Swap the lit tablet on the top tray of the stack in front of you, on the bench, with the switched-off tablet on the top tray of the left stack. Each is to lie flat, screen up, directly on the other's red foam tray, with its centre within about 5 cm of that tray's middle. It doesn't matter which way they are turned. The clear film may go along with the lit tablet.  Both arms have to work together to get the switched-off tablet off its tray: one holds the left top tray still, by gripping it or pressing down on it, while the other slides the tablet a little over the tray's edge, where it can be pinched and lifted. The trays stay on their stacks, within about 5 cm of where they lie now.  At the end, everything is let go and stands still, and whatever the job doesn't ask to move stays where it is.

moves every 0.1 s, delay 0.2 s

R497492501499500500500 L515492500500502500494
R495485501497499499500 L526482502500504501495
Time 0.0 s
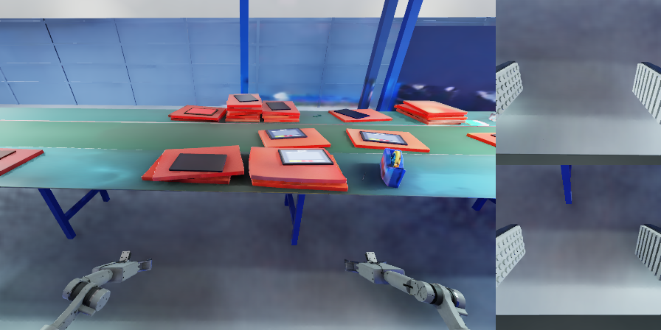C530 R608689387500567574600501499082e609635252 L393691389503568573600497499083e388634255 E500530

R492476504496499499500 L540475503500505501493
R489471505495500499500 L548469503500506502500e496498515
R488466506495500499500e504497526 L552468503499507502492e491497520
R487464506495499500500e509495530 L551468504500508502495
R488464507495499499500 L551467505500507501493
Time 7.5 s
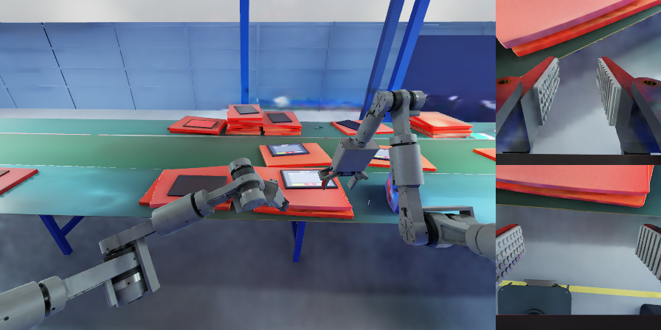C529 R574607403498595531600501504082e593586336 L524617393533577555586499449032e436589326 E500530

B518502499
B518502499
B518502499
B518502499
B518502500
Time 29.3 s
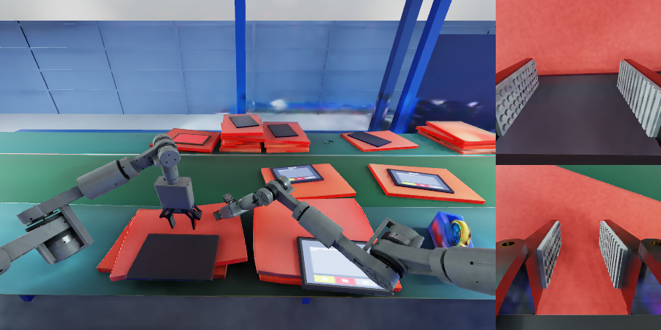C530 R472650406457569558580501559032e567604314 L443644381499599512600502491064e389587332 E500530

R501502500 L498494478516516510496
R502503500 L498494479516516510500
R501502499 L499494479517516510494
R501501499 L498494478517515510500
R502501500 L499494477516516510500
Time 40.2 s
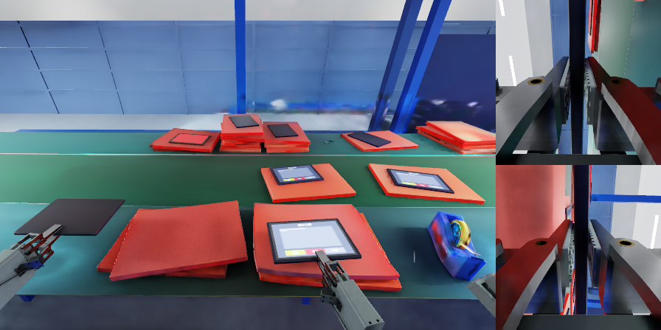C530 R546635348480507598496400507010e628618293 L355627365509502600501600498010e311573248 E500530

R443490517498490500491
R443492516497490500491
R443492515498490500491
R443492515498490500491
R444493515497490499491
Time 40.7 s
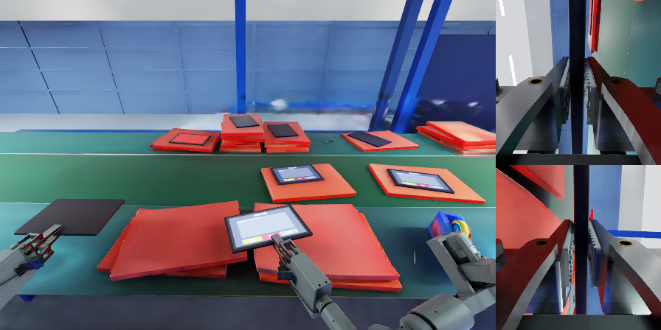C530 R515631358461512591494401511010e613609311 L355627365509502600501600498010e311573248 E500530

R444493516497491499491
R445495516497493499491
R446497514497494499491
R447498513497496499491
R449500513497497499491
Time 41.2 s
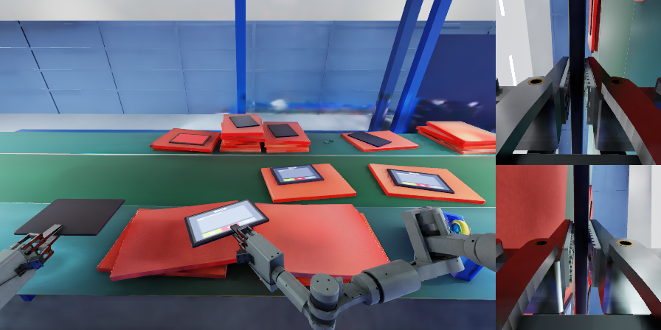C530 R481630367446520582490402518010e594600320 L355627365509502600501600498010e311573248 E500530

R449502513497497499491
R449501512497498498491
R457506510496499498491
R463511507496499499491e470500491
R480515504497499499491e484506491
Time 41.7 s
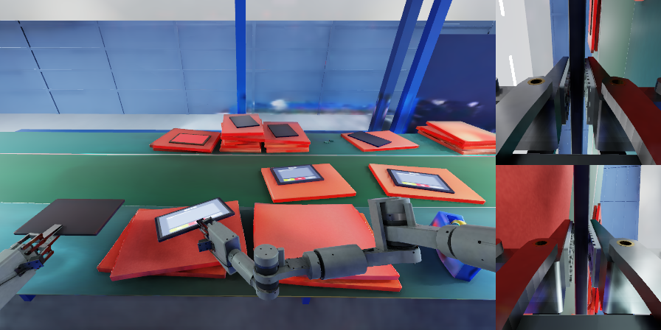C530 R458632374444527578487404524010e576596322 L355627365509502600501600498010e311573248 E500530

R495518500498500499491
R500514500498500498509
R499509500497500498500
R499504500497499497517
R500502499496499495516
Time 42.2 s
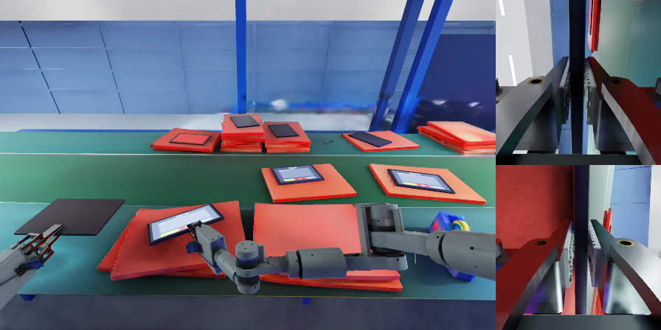C530 R450639376444532576485405529010e568596319 L355627365509502600501600498010e311573248 E500530

R500505501495500494518
R498506501493499493510
R499509501492499492509
R499509502493500492505
R502508497494500493505
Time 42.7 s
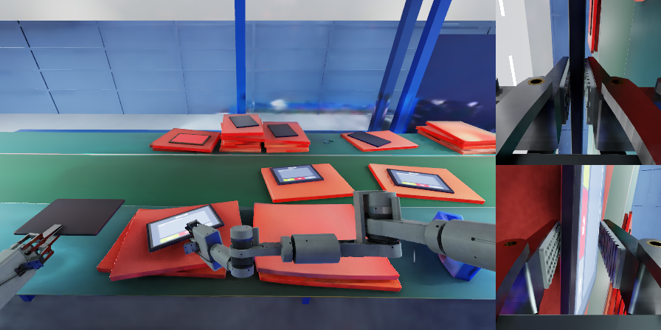C530 R449643375447547570474412539032e566591322 L355627365509502600501600498010e311573248 E500530

R504506493495500494500
R509503487497500497500
R514500482
R515490478500499500506
R517480478500499500506
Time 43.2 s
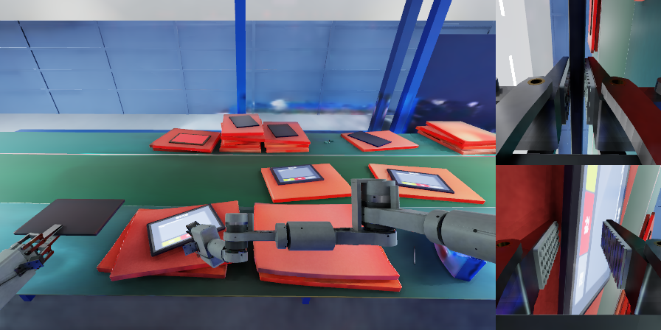C530 R452646371452558566466418546035e564585324 L355627365509502600501600498010e311573248 E500530

R515472480500500500509
R513467483500500500507
R505480490500499501505
R501495499
hold
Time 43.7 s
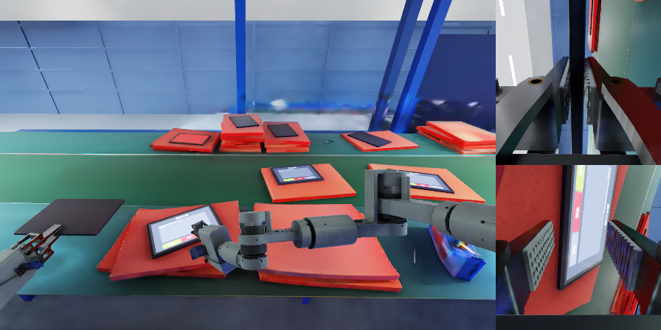C530 R459634360451558565466418546043e570582327 L355627365509502600501600498010e311573248 E500530

hold
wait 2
R516497501503501502500 L517500504500502501491
R533494503507501505500 L534500509499504501491
R547492505510501508506 L548500513499506500491
R558491507512502509506 L556499514499506500491
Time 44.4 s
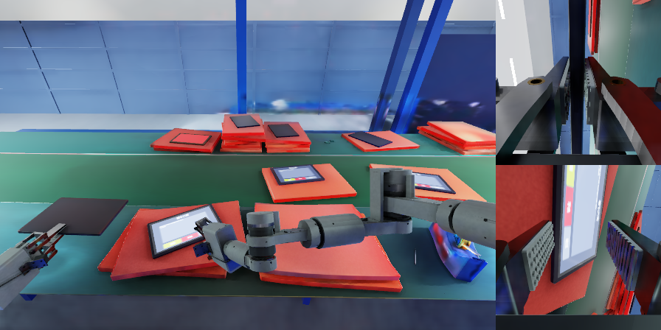C530 R466631361449551569470414541044e579583328 L362628366512503599499600497010e312577250 E500530

R562491506513503509507 L559498512499506499491
R562491506512503509505 L560499509499506499491
R562493506512502508506 L560499506498506500491
R563493507512503508505 L560499504498506499491
R563493505512503509506 L560499502499506499491
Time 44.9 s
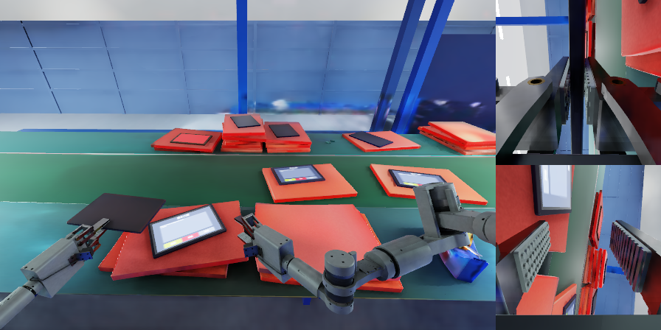C530 R495625365446525580487403521050e606590325 L390628372522506597497600495010e318590256 E500530

R563493505512502509505 L561499501499506500491
R563494506510502507506 L561499501498506500491e528535512
R563493506510502506505 L561498501498506499491e531535513
R562491506507501504507 L560498501498506499491
R562492506504500501506 L561499501498506499491
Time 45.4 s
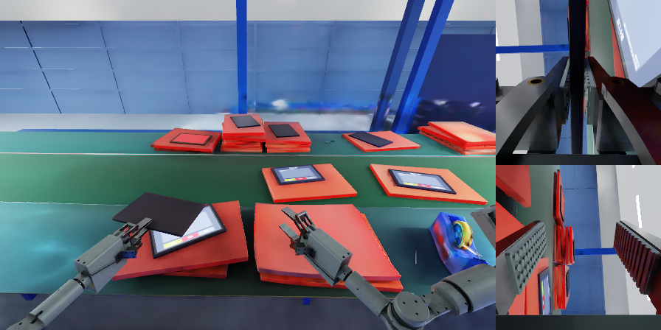C530 R530617367447493584507400496056e639590312 L426628372534510594495599491010e332608265 E500530

R562490507502499499507 L562498501499506499491
R561488507499498497505e540440489 L563497500499507499491
R562487507497497495508e535429490 L562498500499507500491e541522520
R561486507496496494506 L561498500499506500491e544520519
R562484508497497494508 L561498500498506499491
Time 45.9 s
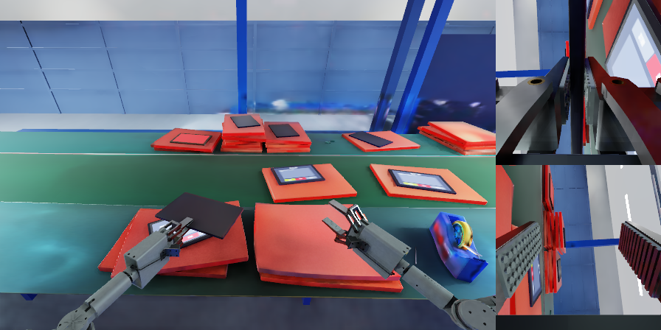C530 R561613369445493583506400496063e660571303 L455629372543513589494599489010e350620276 E500530

R562485507497497494506 L562498500498506500491
R561485507496497495508 L562497500499506500491
R562485508496497495506 L562497500499506500491
R562486507497497494508 L561498500498506500491
R561486507497497494506 L561498499498506500491
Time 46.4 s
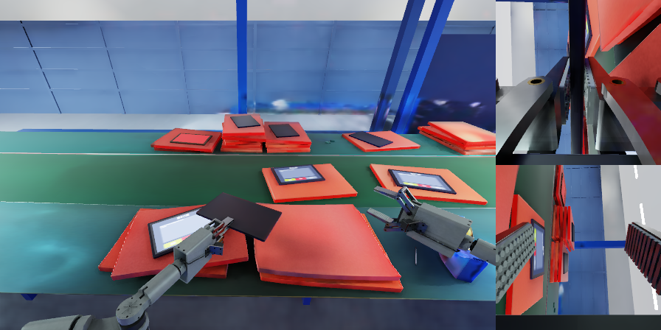C530 R592605372438505578499400505071e672537290 L487629372552516584491599486010e373627288 E500530

R551488506497497495507 L559498499498505501491
R543490505498498496505 L558499498498504501491
R522495502 L557500498498503501491
R506499501 L556501497497503502491
L555501497497503502491
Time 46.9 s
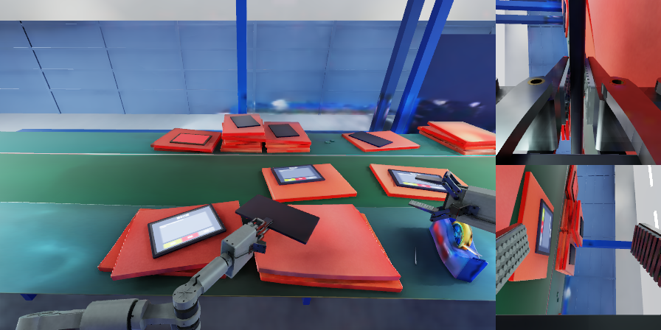C530 R619599375434514574491401511078e674522281 L518630372558521579488598482010e398625298 E500530

L554501497497503501491e545479518
L546506497497502502491e538478518
L539509498498502503491
L522514498
L507516498499501501491
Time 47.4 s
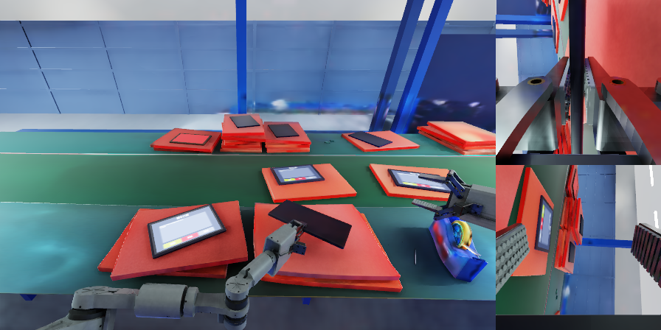C530 R620598375435514574490401510078e674522280 L544634371560529575483596477010e420617304 E500530

L501514499498500502514e500488513
L500509499497500502500e500484518
L503501499498502503516
L501501500496501504508
L502504500494500506510
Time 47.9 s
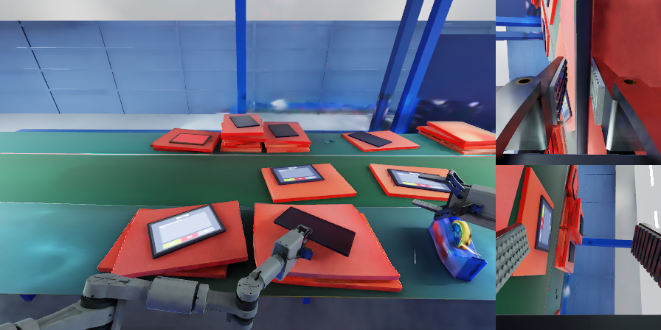C530 R620598375435514574490401510078e674522280 L548640370559534573480594472020e425612308 E500530

L502507500492500507508e510476519
L502508500492500507509e510471522
L502507501493501508505
L499506497493501506505
L496505493494500505500
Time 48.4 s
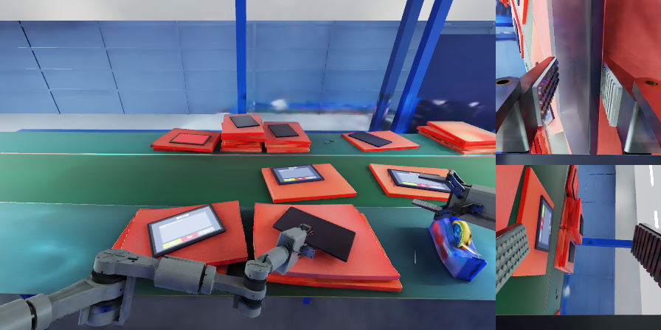C530 R620598375435514574490401510078e674522280 L548646370554553566467585458034e429603316 E500530

L491503487497500503500e495489510
L487500482e487493510
L483491480501501501510
L483481478500501500510
L483466477500500499525
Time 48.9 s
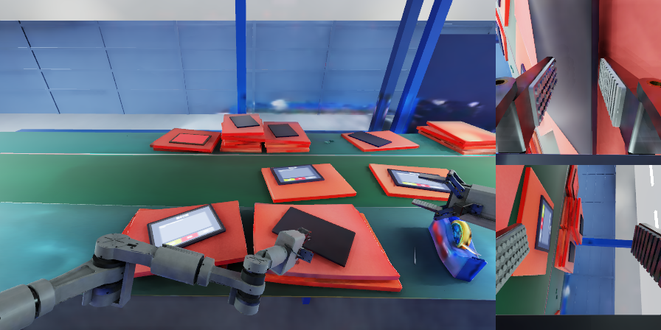C530 R620598375435514574490401510078e674522280 L543645364551558563463581455037e428597320 E500530

L482454476500500500521e494479515
L487456478500501500526e498475516
L489461484501501500516
L495480491500501500510
L500495498
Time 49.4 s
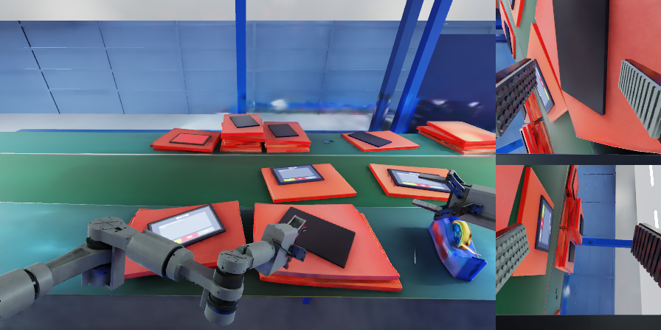C530 R620598375435514574490401510078e674522280 L534626352551558563463581455069e424592325 E500530

hold
hold
hold
hold
hold
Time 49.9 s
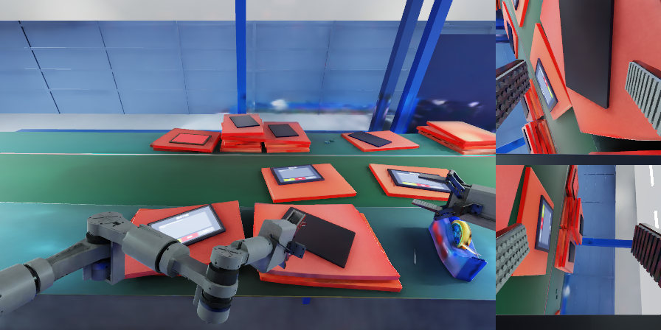C530 R620598375435514574490401510078e674522280 L533622351552558563463581455074e424589326 E500530

hold
hold
hold
hold
hold
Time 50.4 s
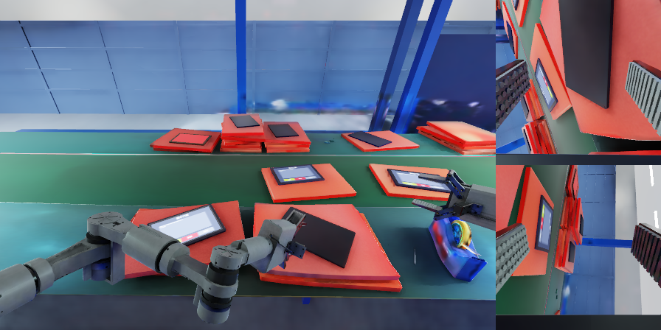C530 R620598375435514574490401510078e674522280 L533622351552558563463581455074e424589326 E500530

hold
hold
hold
hold
hold
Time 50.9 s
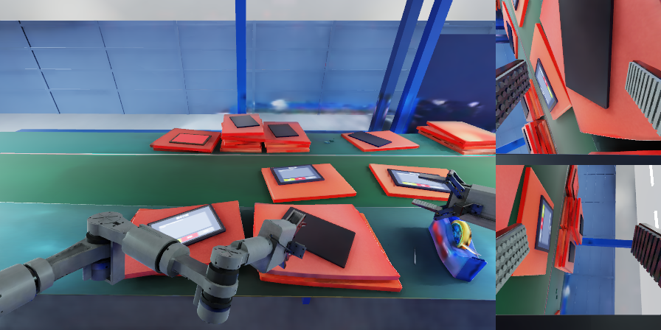C530 R620598375435514574490401510078e674522280 L533622351552558563463581455074e424589326 E500530

done
